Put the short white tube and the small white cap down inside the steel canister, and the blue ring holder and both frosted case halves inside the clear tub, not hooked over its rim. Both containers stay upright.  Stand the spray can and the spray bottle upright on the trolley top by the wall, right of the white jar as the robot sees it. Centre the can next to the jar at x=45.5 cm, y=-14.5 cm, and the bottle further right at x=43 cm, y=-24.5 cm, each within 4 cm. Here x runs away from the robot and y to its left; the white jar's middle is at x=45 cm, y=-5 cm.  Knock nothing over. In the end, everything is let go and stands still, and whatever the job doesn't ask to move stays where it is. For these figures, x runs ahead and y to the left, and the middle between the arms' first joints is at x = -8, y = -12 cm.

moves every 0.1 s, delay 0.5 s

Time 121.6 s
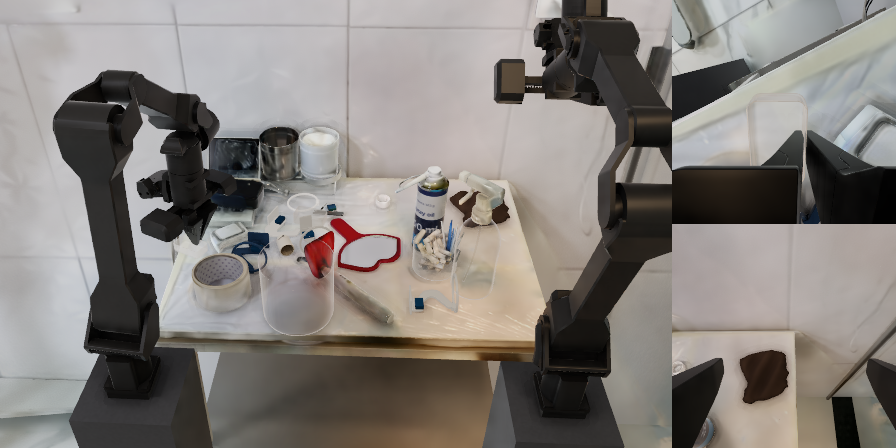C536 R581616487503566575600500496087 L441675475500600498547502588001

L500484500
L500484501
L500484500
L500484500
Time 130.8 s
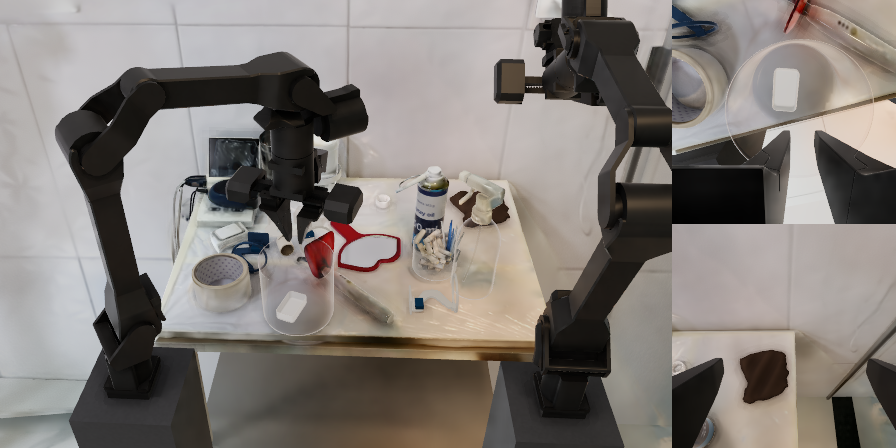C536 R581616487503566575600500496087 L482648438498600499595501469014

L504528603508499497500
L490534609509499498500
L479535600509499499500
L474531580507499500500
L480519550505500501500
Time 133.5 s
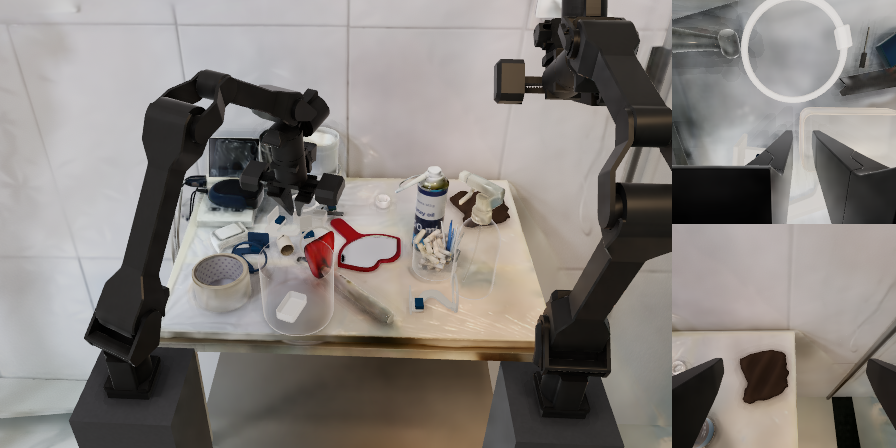C536 R581616487503566575600500496087 L478683502504599515596501471006

hold
hold
hold
L499495499
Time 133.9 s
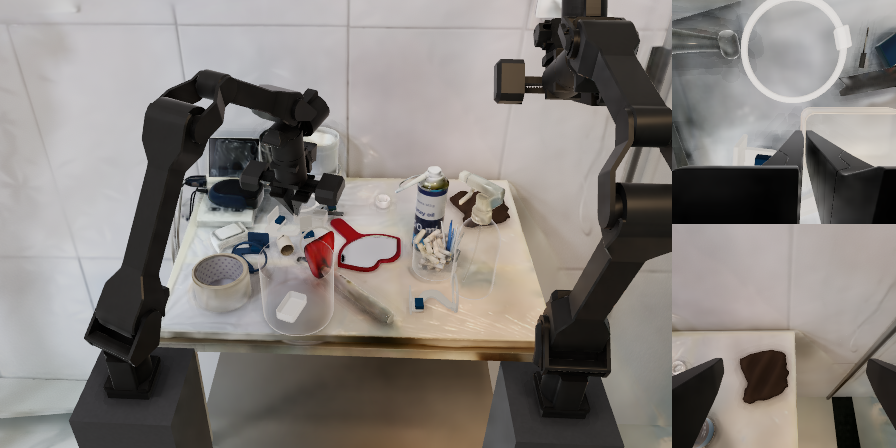C536 R581616487503566575600500496087 L478683502504599515595501470001

L499488500
L500484500
L500483501
L500484500
L500484500
L500484500
L500484500
L500484500
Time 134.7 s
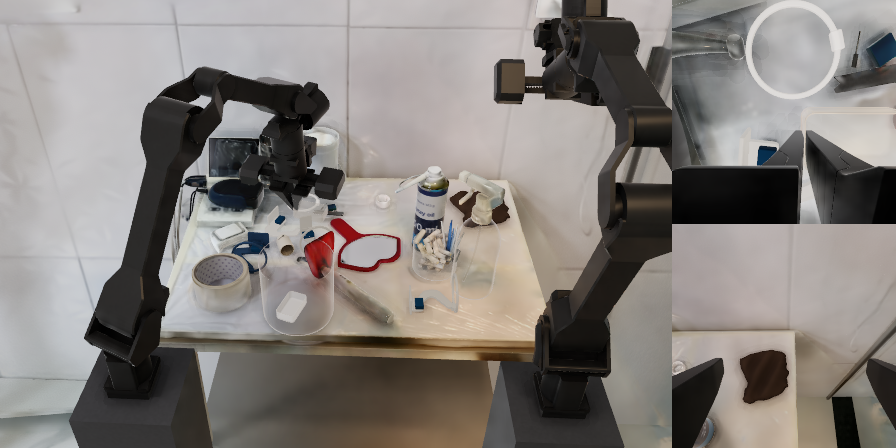C536 R581616487503566575600500496087 L478678502504599515595501470001

L500484500
L500484500
L500485500
L500491500
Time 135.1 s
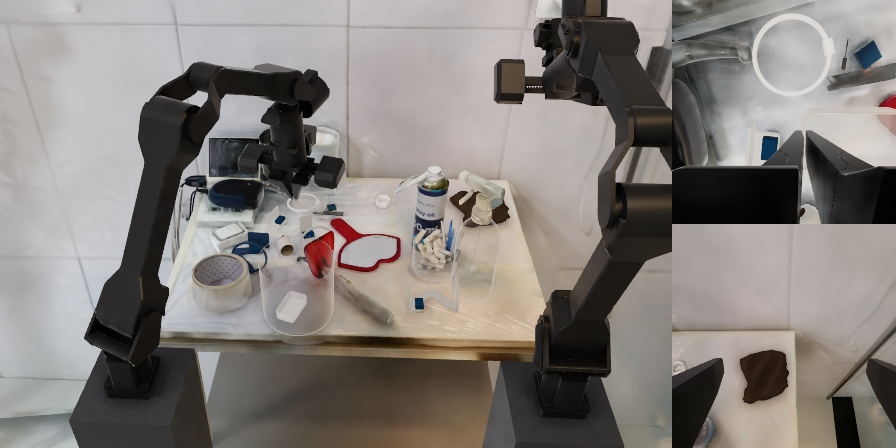C536 R581616487503566575600500496087 L478672502504599515595501470001

L500495500
hold
hold
L504496492500502500500
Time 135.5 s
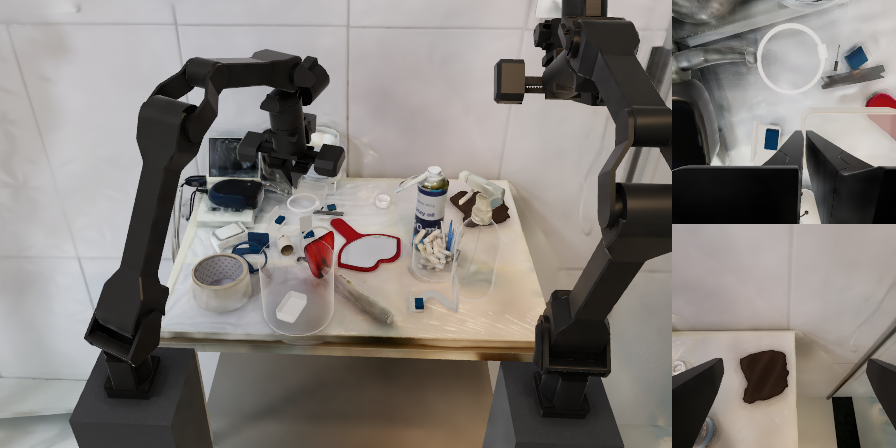C536 R581616487503566575600500496087 L478667502504599515595501470001

L513487468498508501500
L521478436495515502500
L520472411493521503500
L512471398493524504500
L499474397493525505500
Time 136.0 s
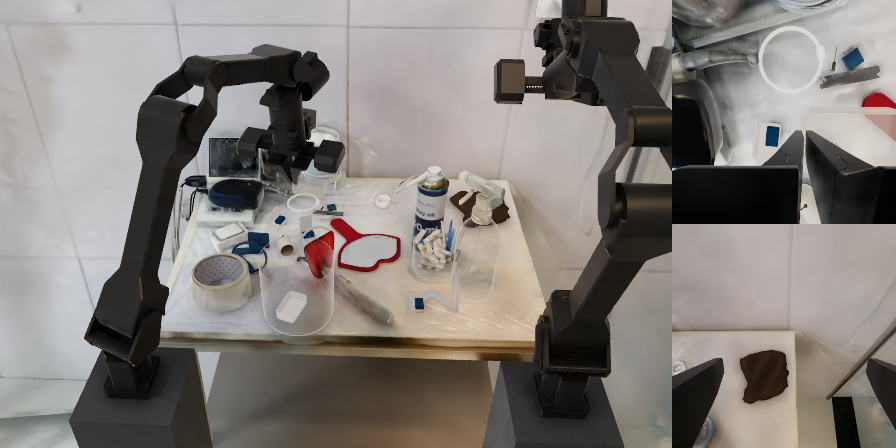C536 R581616487503566575600500496087 L479665501504599515595501470001

L488480407494523505500
L482487428495518504500
L486493456497512503500
L494497483499505501500
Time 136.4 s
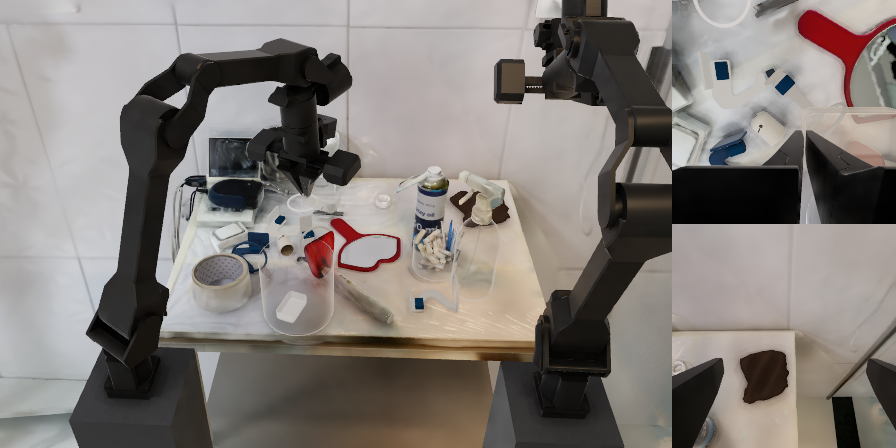C536 R581616487503566575600500496087 L485654471503600506584501446001

L499499497
hold
hold
hold
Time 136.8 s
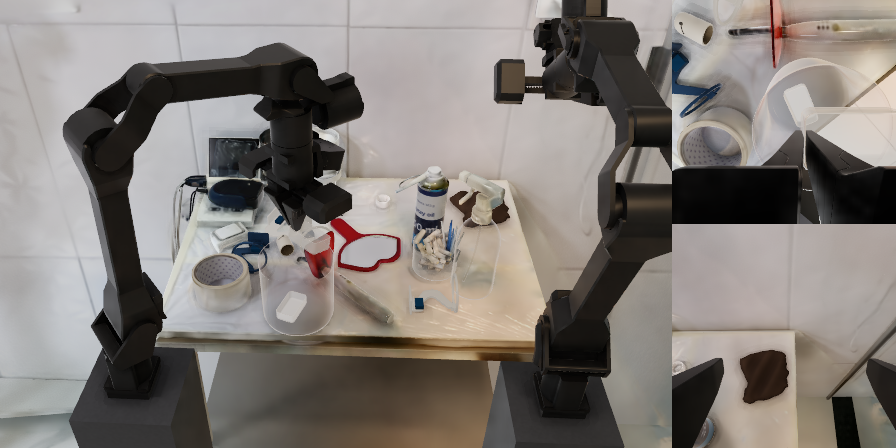C536 R581616487503566575600500496087 L479647441497600499568501426001

L500506500
L500512500
L500515500
L500515500
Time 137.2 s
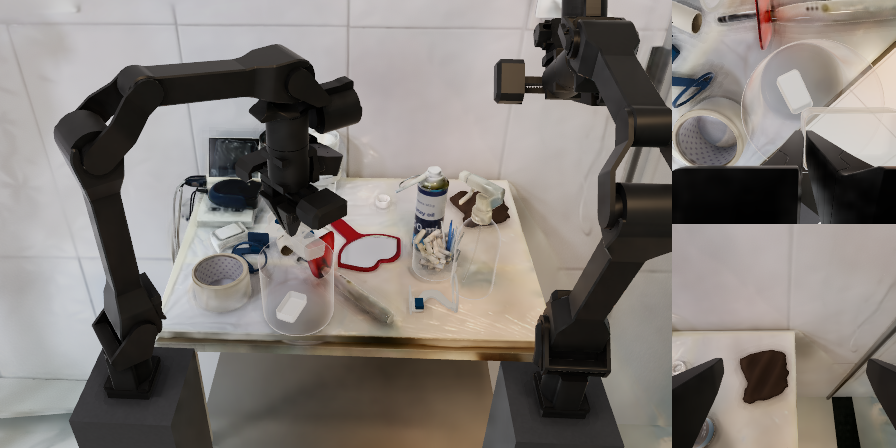C536 R581616487503566575600500496087 L479647441498600499567501426001

L500515500
L500515500
L500515500
L501515500
L501510500
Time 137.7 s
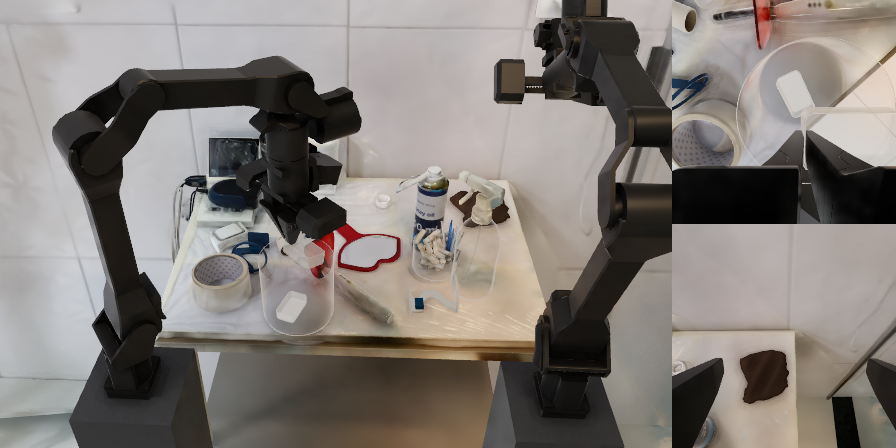C536 R581616487503566575600500496087 L479652441498600499567501426001

L500511500
L500513500
L500515500
L500515500
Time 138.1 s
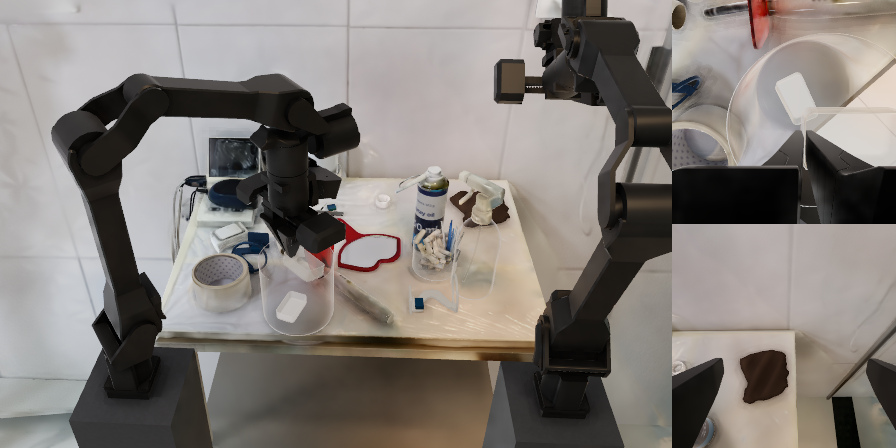C536 R581616487503566575600500496087 L479658441498600499567501426001

L500515500
L500515500
L501515500
L500515500
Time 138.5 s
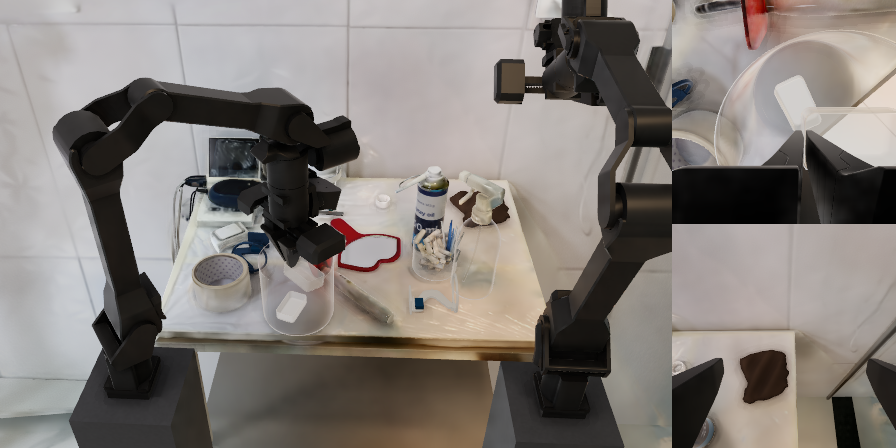C536 R581616487503566575600500496087 L479663440498600499567501426001

L500511500
L500504500500500500508
L500501501500500500508
L500500500500500500508
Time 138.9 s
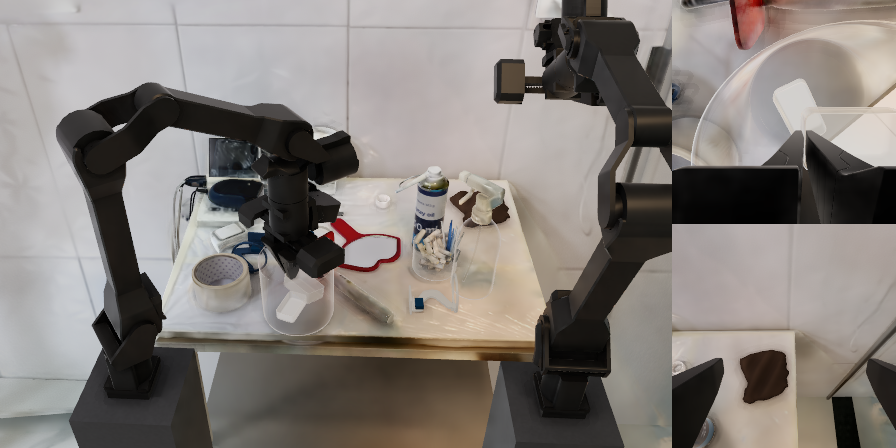C536 R581616487503566575600500496087 L478669440498600499567501426001

hold
hold
hold
hold
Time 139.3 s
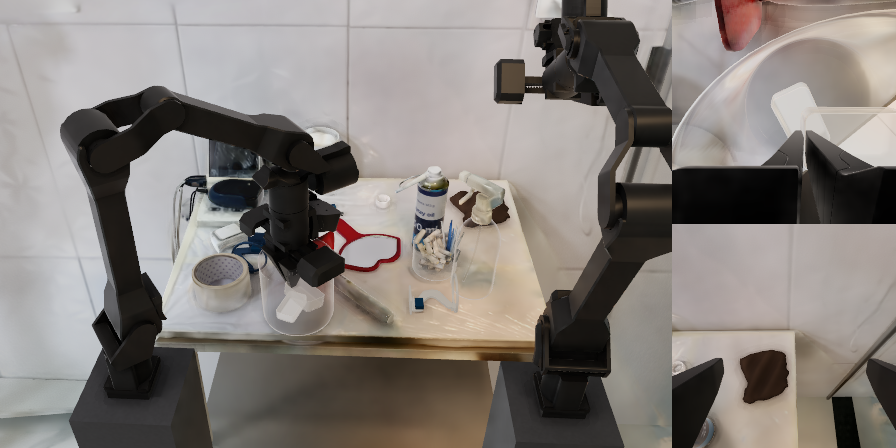C536 R581616487503566575600500496087 L478671440498600499567501426007

hold
L500494500
L500488500
L500485500
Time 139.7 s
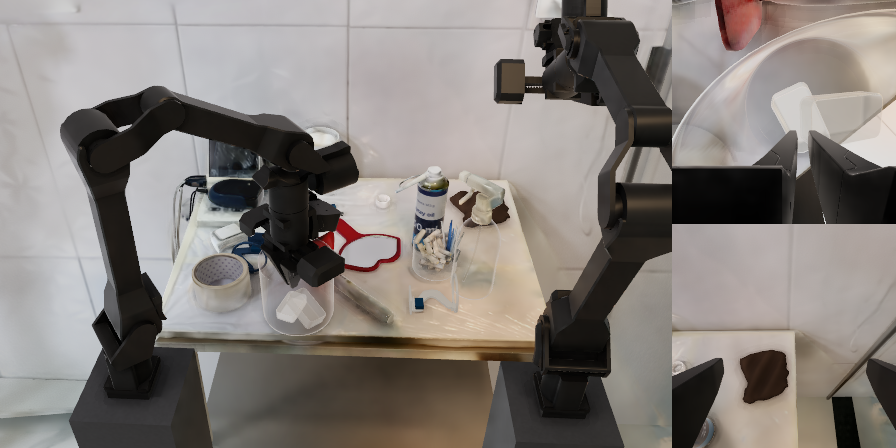C536 R581616487503566575600500496087 L478671440498600499567501426007

L500485500
L500485500
L500485500
L500485500
L500487500
L500487500500500500511
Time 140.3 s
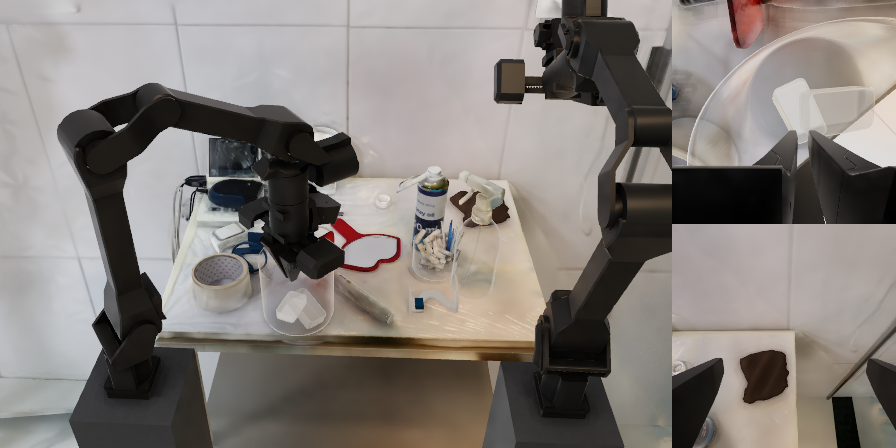C536 R581616487503566575600500496087 L478666440498600499567501426007

L500486500500500500511
L500485500500500500506
L500485500
L500484500
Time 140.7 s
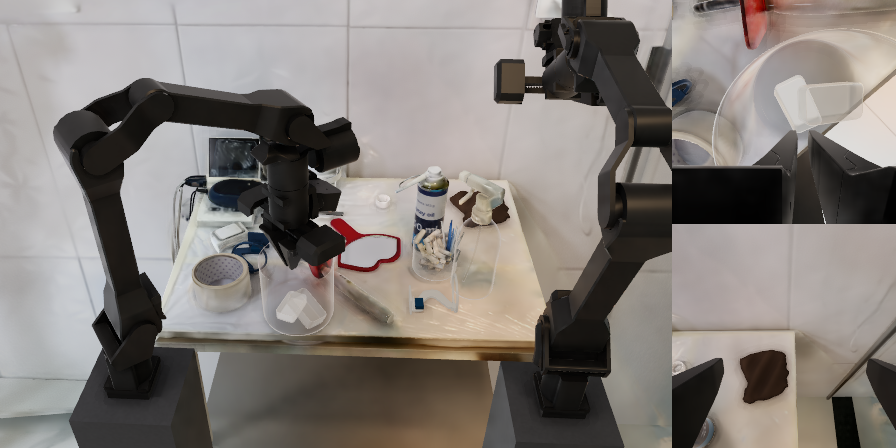C536 R581616487503566575600500496087 L479661440498600499567501426007

L500490500
L500490500
L500488500
L500485500
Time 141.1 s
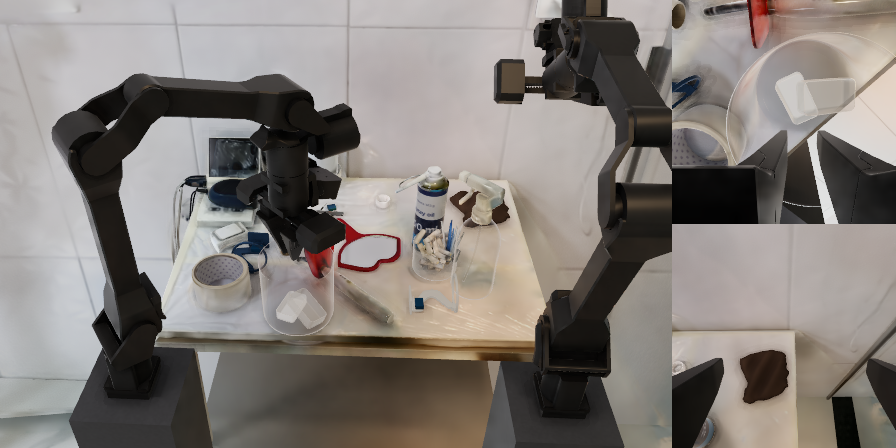C536 R581616487503566575600500496087 L479655440497600499567501426018

L499485500
L500485500
L501490500
L501496500
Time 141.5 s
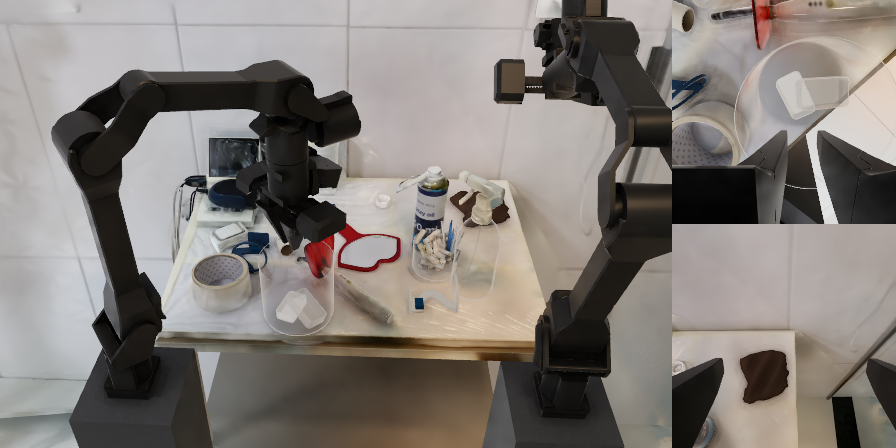C536 R581616487503566575600500496087 L479650441498600499567501426018

hold
hold
hold
L500501501
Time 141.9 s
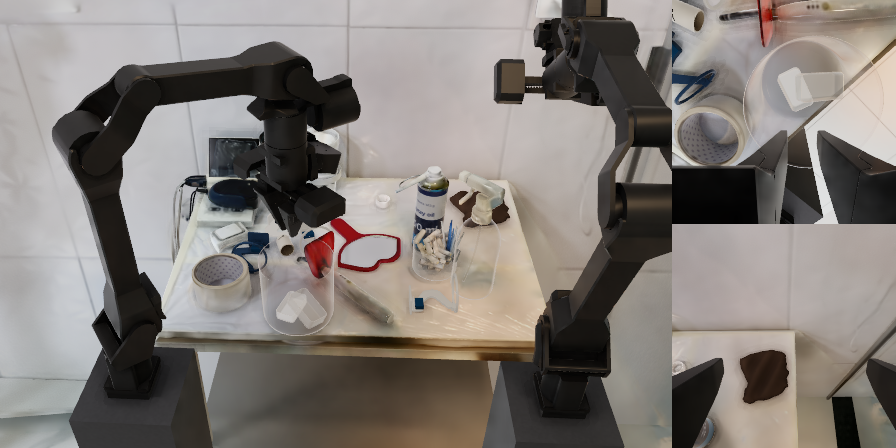C536 R581616487503566575600500496087 L479645441498600499567501426018

L498502503500503500500
L496504507500507500500
L495506511501510500500
L493508513501512500500
L491510515500514501500
L490511517500515501500
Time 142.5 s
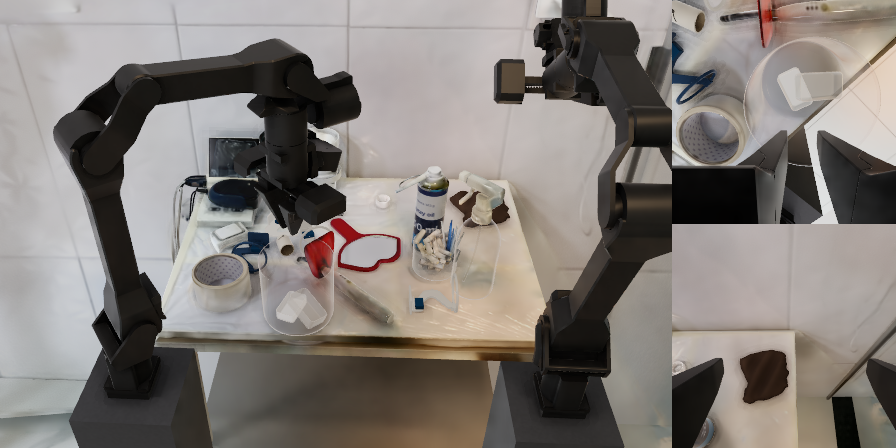C536 R581616487503566575600500496087 L478645441497600499566501425018

L488511519501517500500
L486512519501518500500
L485512519501519501500
L485512518500519501500
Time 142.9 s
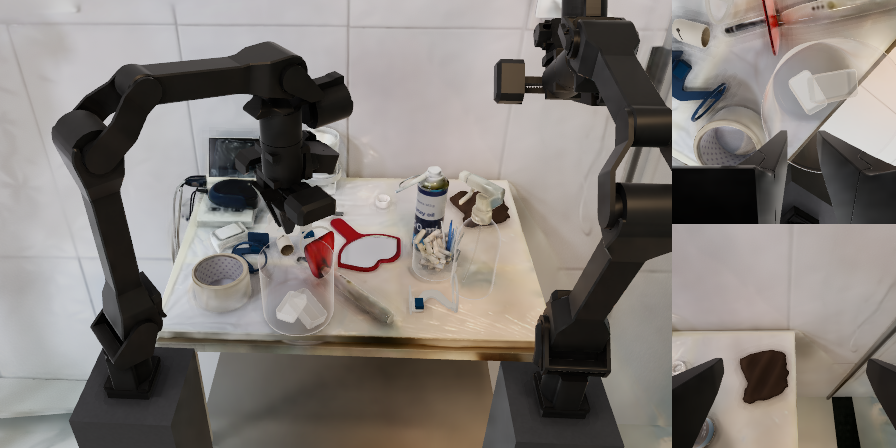C536 R581616487503566575600500496087 L475648446497600499553501415018

L484512518500518501500
L483512516500518500500
L484511514501516500500
L485511512501515500500
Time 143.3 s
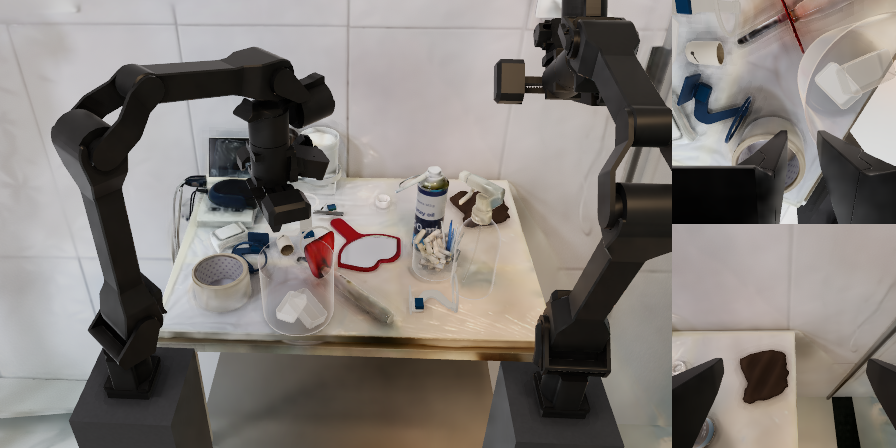C536 R581616487503566575600500496087 L470653454497600499531500405018

L487509510500513501500
L489507508500511501500
L492505506500508500500
L495503504500504500500
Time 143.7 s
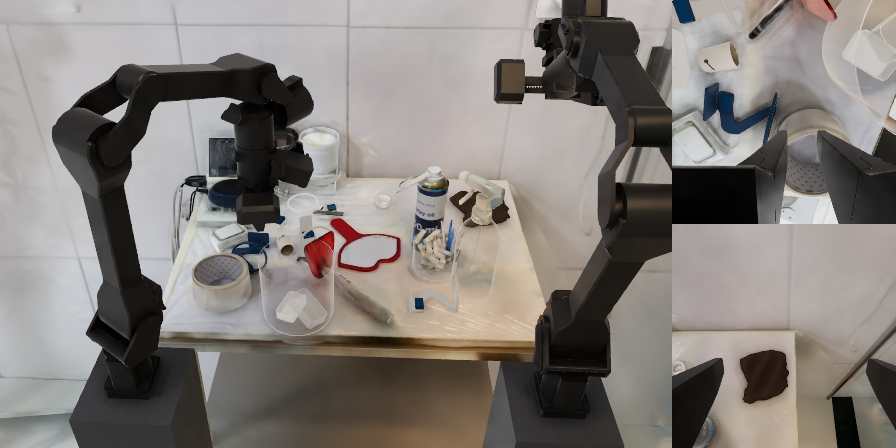C536 R581616487503566575600500496087 L463657462497600499507500400018

L498502501
hold
hold
hold
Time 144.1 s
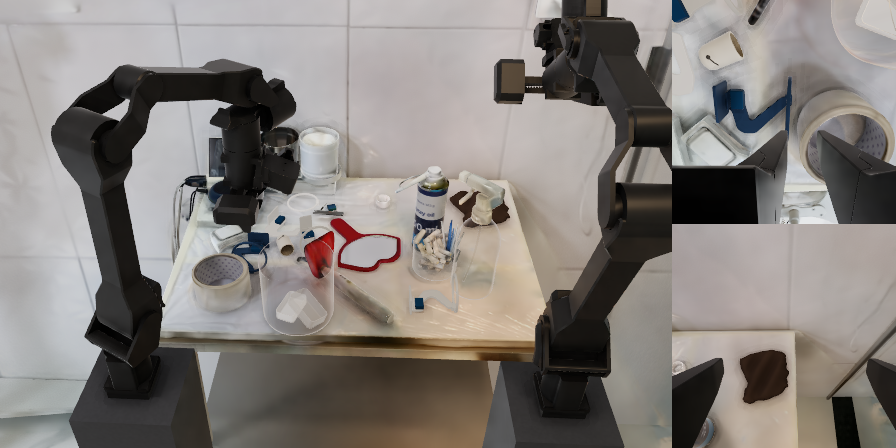C536 R581616487503566575600500496087 L458660465497600500491499400018

hold
L500506502
L500511504500501500500
L500514505
L501514503
L500514501
L500515500
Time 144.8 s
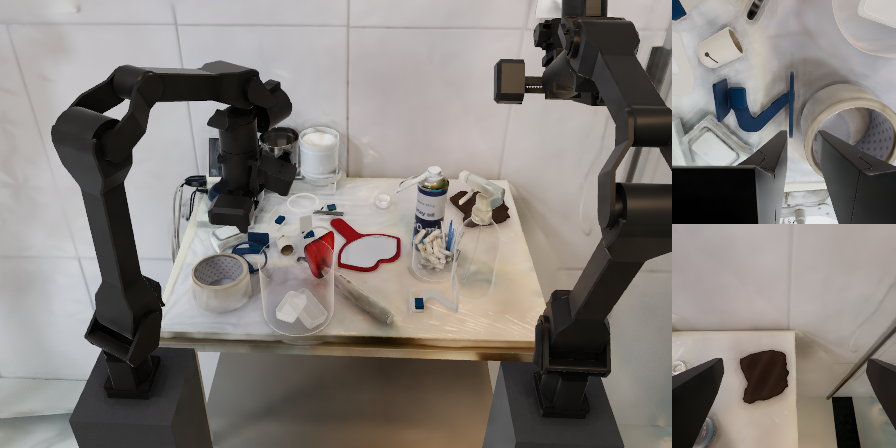C536 R581616487503566575600500496087 L458661466497600499490499401018

L500515501
L500515501
L500509500
L501503500501500500495
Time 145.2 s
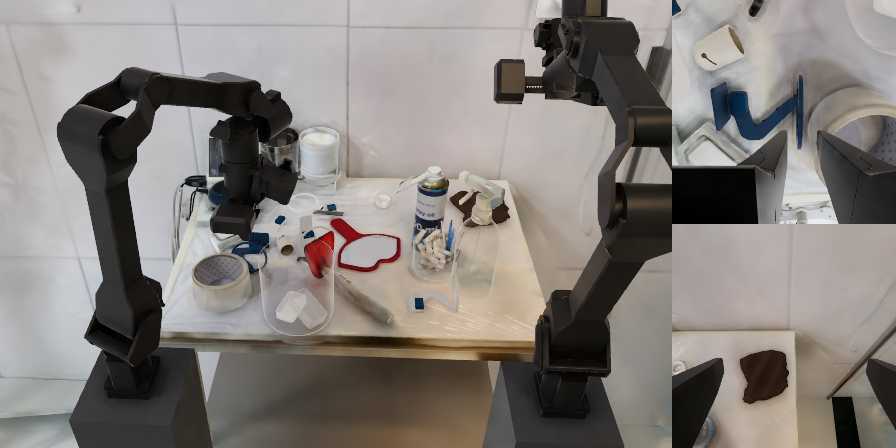C536 R581616487503566575600500496087 L458667467497600499490499401018

L500500501501500500495
L500500500500500500494
L500500500500500500495
L500499500500500499495
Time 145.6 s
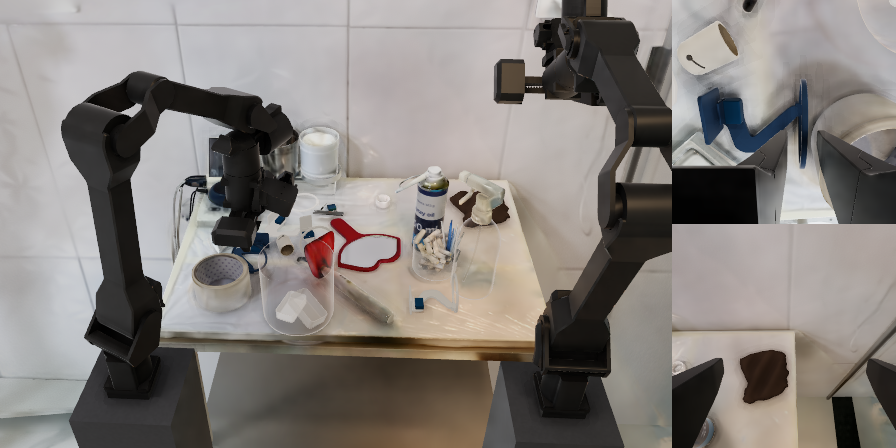C536 R581616487503566575600500496087 L458672467497600499490499401018

L500499501500500500496
hold
hold
L500500500500500499506
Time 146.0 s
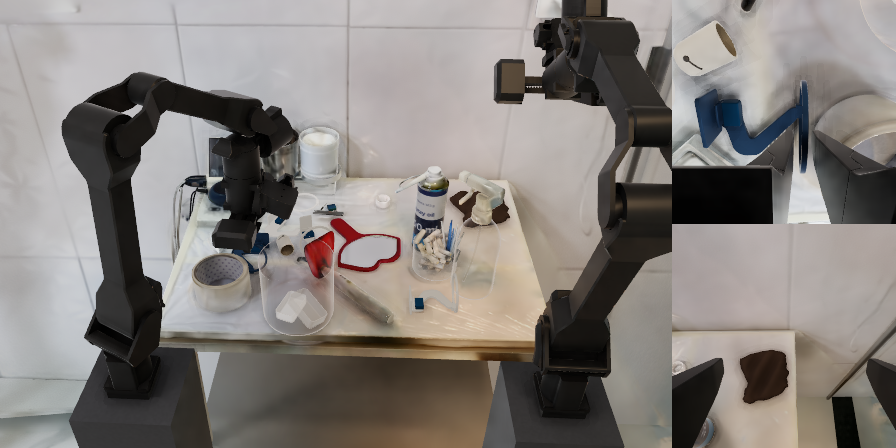C536 R581616487503566575600500496087 L458673467497600500489499401003

hold
L500494500
L500488499
L500484500
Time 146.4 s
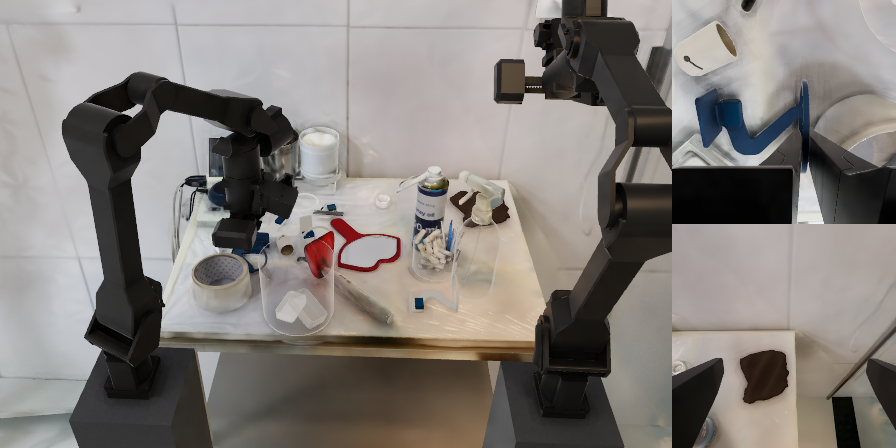C536 R581616487503566575600500496087 L458672467497600499489499401003

L500485500
L500485501
L500485500
L500486500
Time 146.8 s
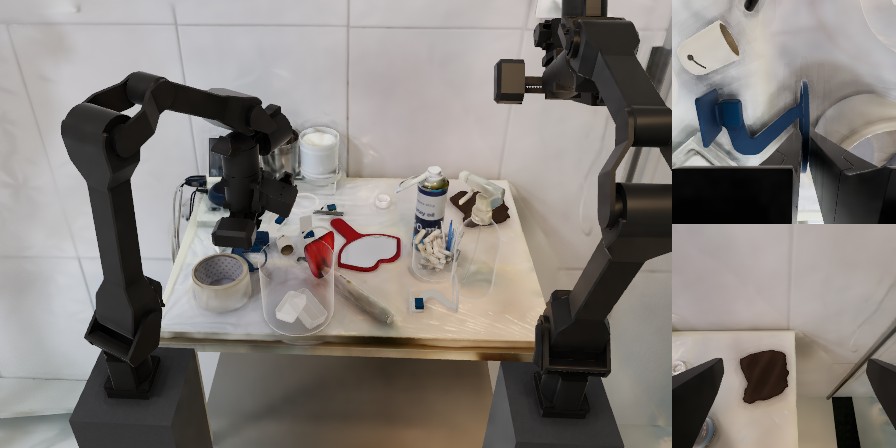C536 R581616487503566575600500496087 L458670467498600500490500401003

L500487500
L500486499
L500485500
L500484500
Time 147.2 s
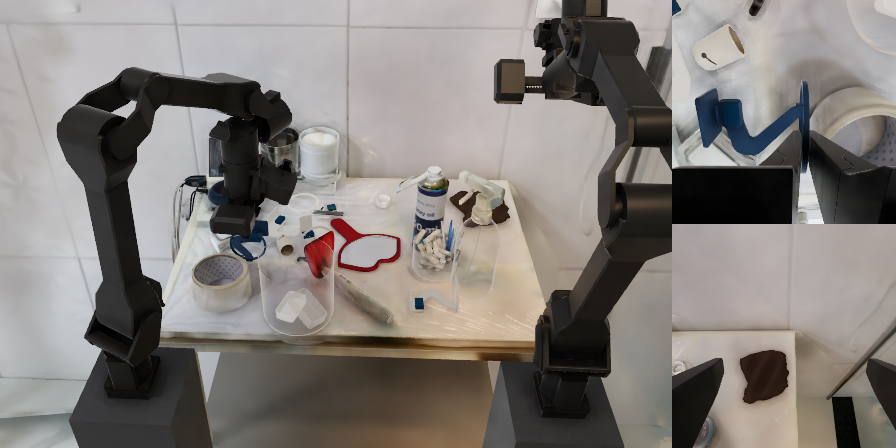C536 R581616487503566575600500496087 L458664467497600499490499401003

L499485500
L499485499
L500487500
L500486500
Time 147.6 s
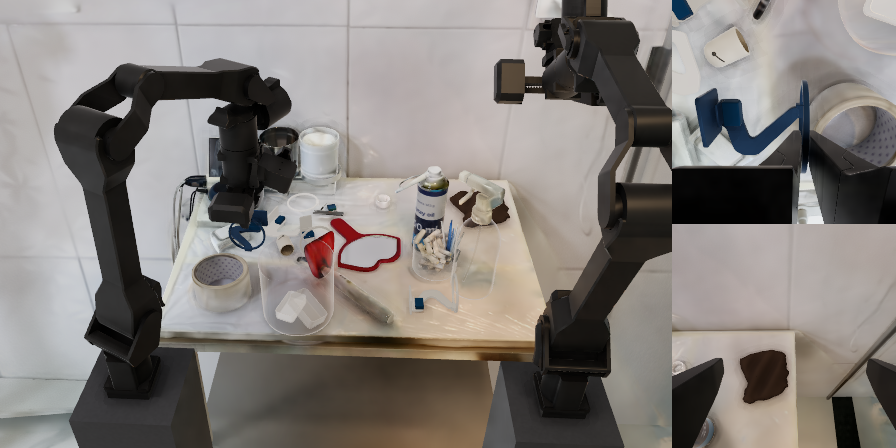C536 R581616487503566575600500496087 L458659467497600499489499401003

L500485500
L500485500
L500485499
L500485500
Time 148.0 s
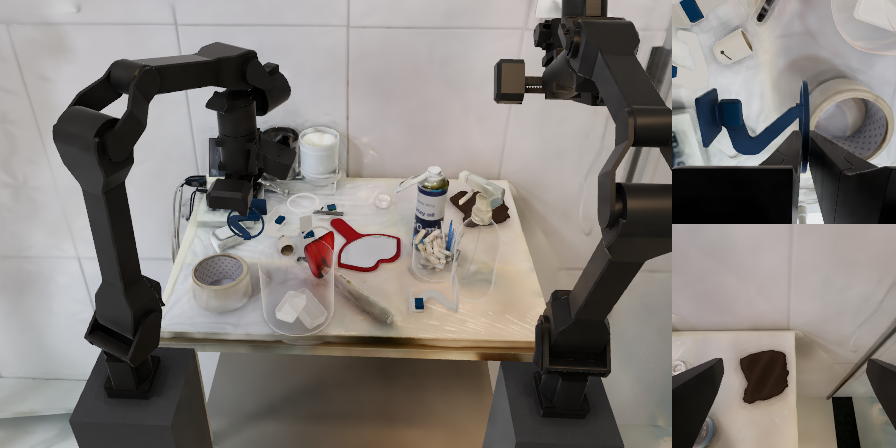C536 R581616487503566575600500496087 L458653467497600499490499401003

L499485500
L499488500
L500493500
L500498500
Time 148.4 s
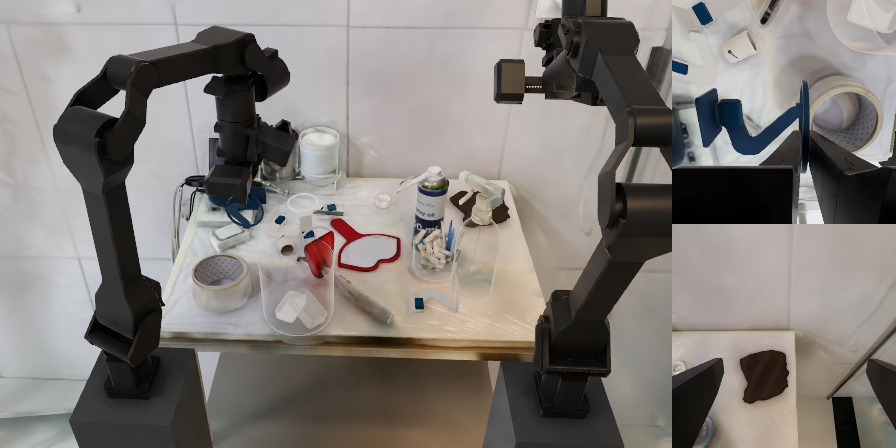C536 R581616487503566575600500496087 L458647467498600500490499401003

hold
hold
L504500497
L513498488500499499500
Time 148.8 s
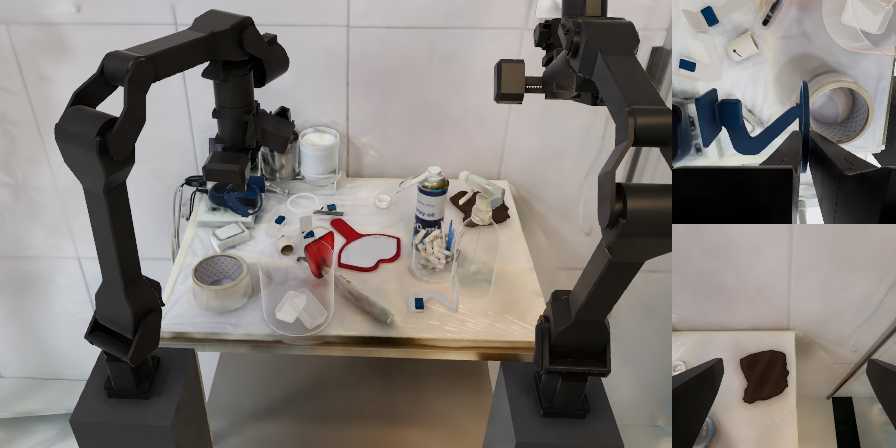C536 R581616487503566575600500496087 L458642467498600500490499401003

L525497476499497497500
L532495465497495496500
L534494456496494495500
L532494451495494495500
L528494450495495496500
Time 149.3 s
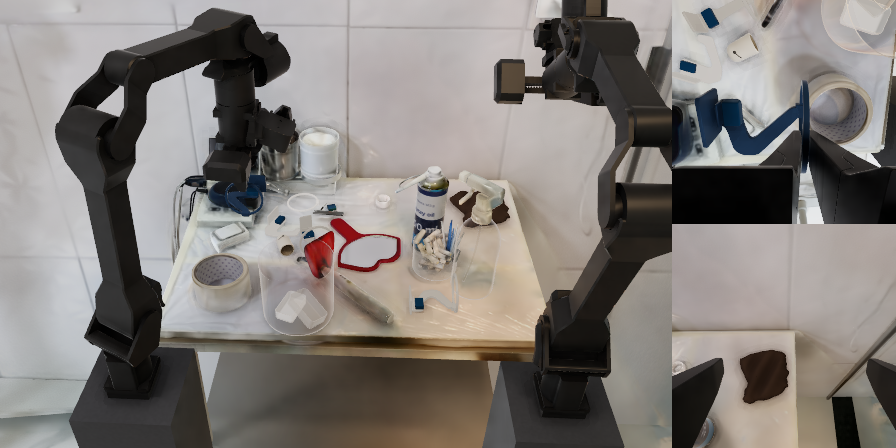C536 R581616487503566575600500496087 L460642466498600500489500401003

L522495454495495497500
L514495463496496498500
L507497477497497499500
L503499490
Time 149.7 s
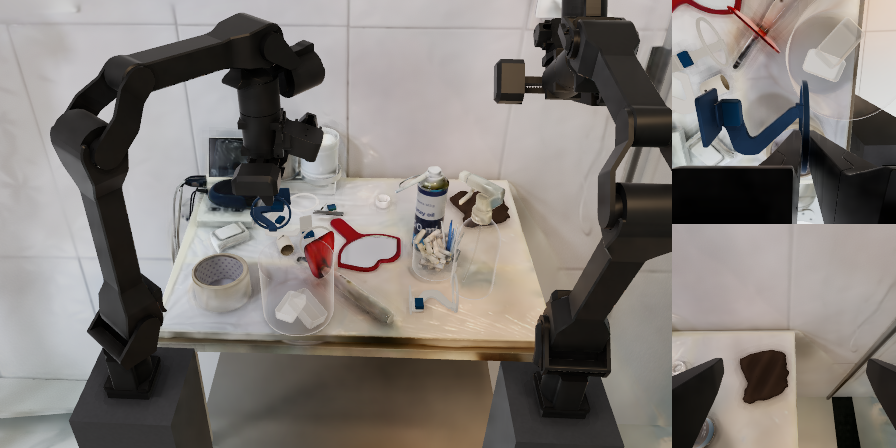C536 R581616487503566575600500496087 L473640449503600496497497400003

L500500498
hold
hold
hold
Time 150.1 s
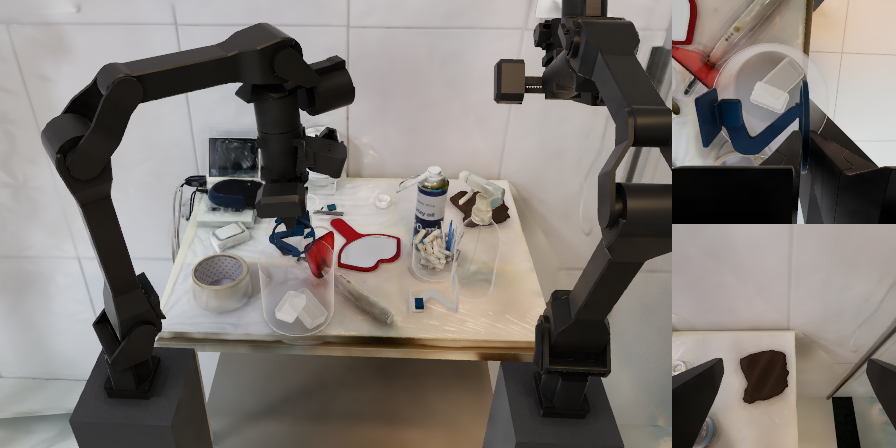C536 R581616487503566575600500496087 L480638434506600492502492400003

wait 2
L501506500499500501500
L501512501498500503500
L501516501498500504500
L501515501498500504500
L501515502498500504500
L501515501498500504500
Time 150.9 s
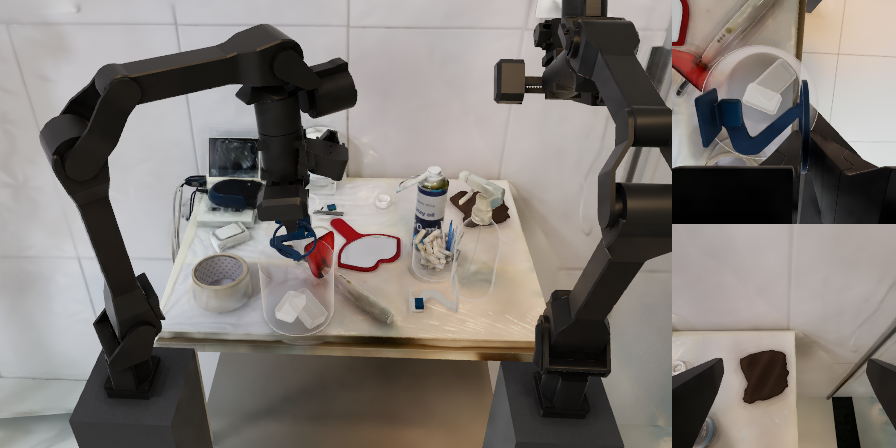C536 R581616487503566575600500496087 L480639434506599492502491400003

L501515501498500504500
L500509501
L500509501
L500512500
